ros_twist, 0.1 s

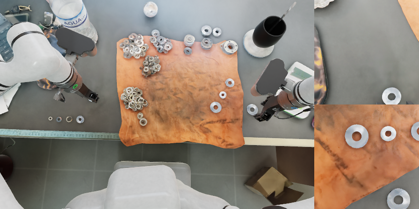R 278 -352 37, 0 0 -100, 82 -57 0, 45. L 324 196 35, 0 0 -100, -43 -91 0, 39. Camera 145 -6 716, 22 -2 -98, -1 -100 2

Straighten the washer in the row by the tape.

right_twist: {linear: {x: 0.019, y: 0.025, z: -0.031}, angular: {x: 0.00, y: 0.00, z: 0.00}}
right_gripper: {position: 0.046}
left_twist: {linear: {x: 0.015, y: -0.006, z: -0.030}, angular: {x: 0.00, y: 0.00, z: 0.00}}
left_gripper: {position: 0.039}
